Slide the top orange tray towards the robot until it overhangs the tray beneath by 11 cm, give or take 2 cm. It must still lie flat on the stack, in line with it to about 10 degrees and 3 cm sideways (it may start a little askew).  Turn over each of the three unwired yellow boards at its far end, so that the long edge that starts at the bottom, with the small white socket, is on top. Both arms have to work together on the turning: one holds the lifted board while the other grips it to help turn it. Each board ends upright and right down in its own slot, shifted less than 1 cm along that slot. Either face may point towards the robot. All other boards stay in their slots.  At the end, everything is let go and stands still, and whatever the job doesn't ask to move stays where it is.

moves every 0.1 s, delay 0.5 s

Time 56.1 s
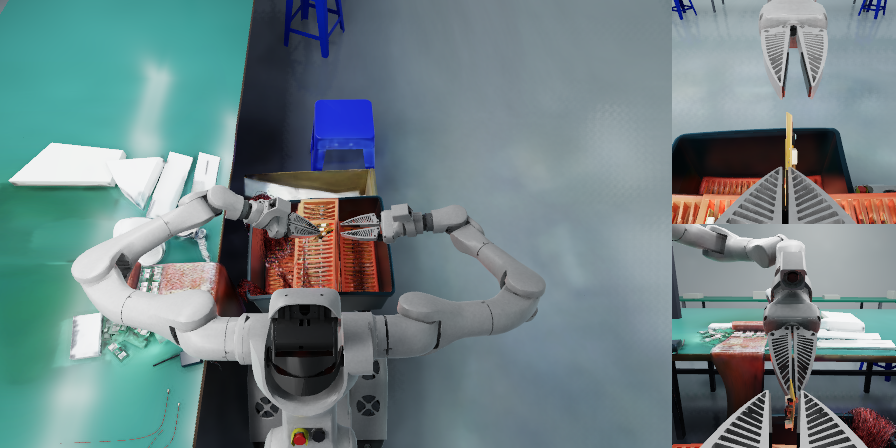C561 R510770399401517498498501600023e614727323 L492778402584554501502499400001e368701340

R495490483500499510500 L502486475498500480500
R496493488499500508500 L502488481499501484500
R497496491499500506500 L503489486499501488500
R498498494500500503500 L502494492500500493500
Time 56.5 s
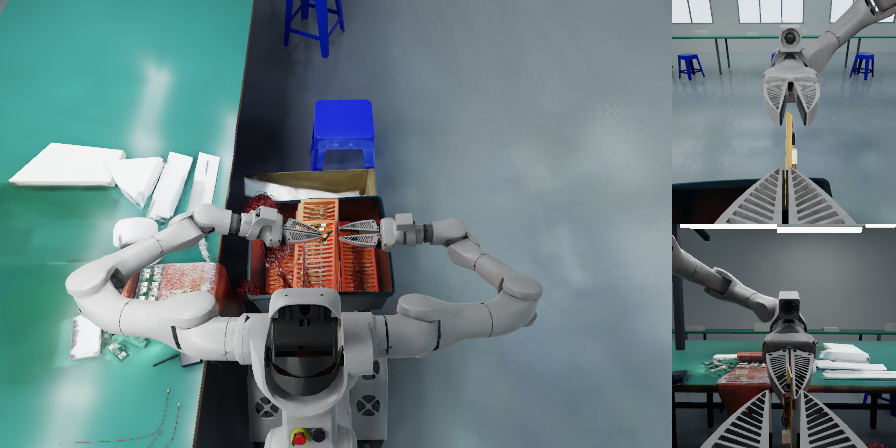C561 R508764393400500498498501600023e614729320 L493768396596528502502500400001e366705334

R499499496 L501498495
R500500498 L500500498
hold
hold
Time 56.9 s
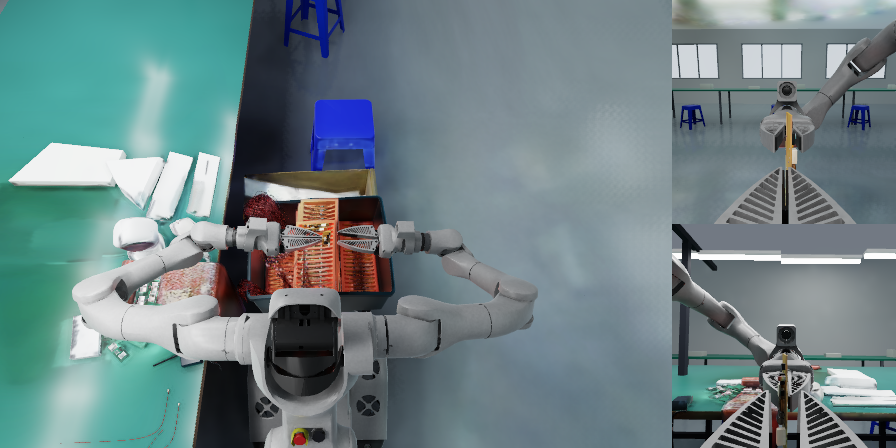C561 R507760388401488498498501600023e613732319 L494762389600505502502499400001e366712332

hold
hold
R492500500
R484500500
